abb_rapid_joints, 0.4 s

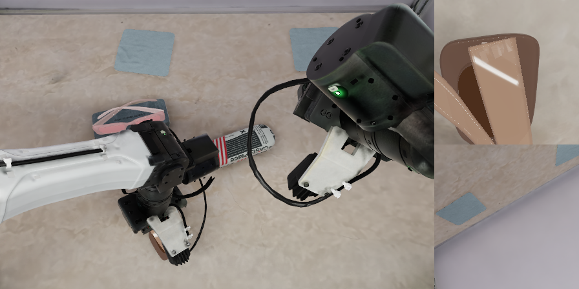R joints 62 87 106 -78 32 -102, 239 -153 343, 67 11 -73, 28 87 40, 60. L joints -59 123 89 -69 1 89, 178 105 29, -14 19 -97, -52 82 24, 21. Camera 1 -11 701, 45 -2 -89, -2 -100 1
T_ROB_R: MoveAbsJ [61.6,87.5,106.2,-78.3,32.5,-101.8], vmax, fine, tool0;
T_ROB_R: g_MoveTo 60.1;
T_ROB_L: MoveAbsJ [-58.5,122.9,88.7,-68.9,0.7,88.8], vmax, fine, tool0;
T_ROB_L: g_MoveTo 21.2;

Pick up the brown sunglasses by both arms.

T_ROB_R: g_MoveTo 50.4;
T_ROB_L: MoveAbsJ [-56.9,120.9,95.4,-78.0,3.3,86.4], vmax, fine, tool0;
T_ROB_L: g_MoveTo 17.3;
